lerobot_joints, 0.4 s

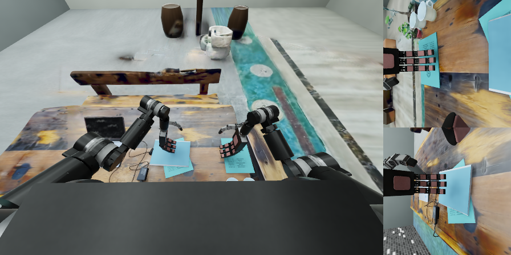R joints 136 -82 -114 -66 23 107 109, 525 -194 196, 75 35 -56, -66 31 -68, 117, tips -38 85 165, 68 208 224, 66 236 200, 64 255 168. L joints 29 103 122 40 -10 -103 65, 555 82 195, 78 -29 -56, 61 12 79, 117, tips -33 -92 164, 56 -216 210, 51 -242 184, 50 -261 152. Torso joints 16. Base. Camera 112 2 963, 55 0 -84, -1 -100 0
{"right_j1.pos": 136.4, "right_j2.pos": -82.4, "right_j3.pos": -114.2, "right_j4.pos": -65.6, "right_j5.pos": 22.5, "right_j6.pos": 107.0, "right_j7.pos": 108.9, "right_grip.pos": 100, "right_thumb_x.pos": -37.6, "right_thumb_y.pos": 85.0, "right_thumb_z.pos": 165.3, "right_index_x.pos": 68.1, "right_index_y.pos": 207.6, "right_index_z.pos": 224.3, "right_middle_x.pos": 66.1, "right_middle_y.pos": 235.7, "right_middle_z.pos": 200.0, "right_ring_x.pos": 63.9, "right_ring_y.pos": 254.7, "right_ring_z.pos": 167.8, "left_j1.pos": 29.3, "left_j2.pos": 102.7, "left_j3.pos": 121.7, "left_j4.pos": 40.2, "left_j5.pos": -9.8, "left_j6.pos": -103.1, "left_j7.pos": 65.0, "left_grip.pos": 96, "left_thumb_x.pos": -33.3, "left_thumb_y.pos": -91.7, "left_thumb_z.pos": 163.6, "left_index_x.pos": 56.1, "left_index_y.pos": -216.2, "left_index_z.pos": 209.9, "left_middle_x.pos": 51.1, "left_middle_y.pos": -241.7, "left_middle_z.pos": 183.9, "left_ring_x.pos": 50.1, "left_ring_y.pos": -261.0, "left_ring_z.pos": 152.4, "t1.pos": 15.8, "forward.pos": 0.0, "left.pos": 0.0, "turn_left.pos": 0.0}

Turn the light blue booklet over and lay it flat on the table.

{"right_j1.pos": 136.4, "right_j2.pos": -82.4, "right_j3.pos": -114.2, "right_j4.pos": -65.6, "right_j5.pos": 22.5, "right_j6.pos": 107.0, "right_j7.pos": 108.9, "right_grip.pos": 100, "right_thumb_x.pos": -37.4, "right_thumb_y.pos": 85.2, "right_thumb_z.pos": 165.2, "right_index_x.pos": 68.1, "right_index_y.pos": 207.6, "right_index_z.pos": 224.3, "right_middle_x.pos": 66.6, "right_middle_y.pos": 235.7, "right_middle_z.pos": 199.9, "right_ring_x.pos": 64.3, "right_ring_y.pos": 254.7, "right_ring_z.pos": 167.7, "left_j1.pos": 29.7, "left_j2.pos": 100.0, "left_j3.pos": 119.9, "left_j4.pos": 43.1, "left_j5.pos": -7.0, "left_j6.pos": -105.2, "left_j7.pos": 68.1, "left_grip.pos": 96, "left_thumb_x.pos": -33.3, "left_thumb_y.pos": -91.7, "left_thumb_z.pos": 163.6, "left_index_x.pos": 56.1, "left_index_y.pos": -216.1, "left_index_z.pos": 209.9, "left_middle_x.pos": 51.7, "left_middle_y.pos": -241.6, "left_middle_z.pos": 183.8, "left_ring_x.pos": 50.8, "left_ring_y.pos": -261.0, "left_ring_z.pos": 152.2, "t1.pos": 15.8, "forward.pos": 0.1, "left.pos": 0.5, "turn_left.pos": 0.3}
